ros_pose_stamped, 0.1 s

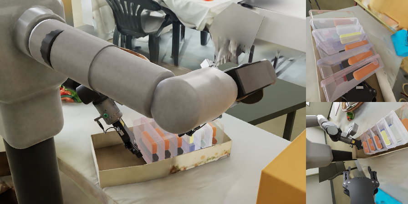R 284 -253 219, -28 67 -69, 65 -40 -65, 70. L 294 -96 25, 28 -47 -84, -61 -76 23, 0. Camera -326 -899 818, 55 66 -51, 76 -64 0
right_pose: {position: {x: 0.2842, y: -0.2527, z: 0.2190}, orientation: {x: -0.836, y: -0.383, z: -0.011, w: 0.394}}
right_gripper: {position: 0.0698}
left_pose: {position: {x: 0.2938, y: -0.0965, z: 0.0253}, orientation: {x: 0.915, y: -0.288, z: 0.211, w: 0.190}}
left_gripper: {position: 0.0000}

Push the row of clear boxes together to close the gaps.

right_pose: {position: {x: 0.2843, y: -0.2528, z: 0.2190}, orientation: {x: -0.836, y: -0.382, z: -0.011, w: 0.394}}
right_gripper: {position: 0.0704}
left_pose: {position: {x: 0.2995, y: -0.0975, z: 0.0265}, orientation: {x: 0.915, y: -0.287, z: 0.213, w: 0.190}}
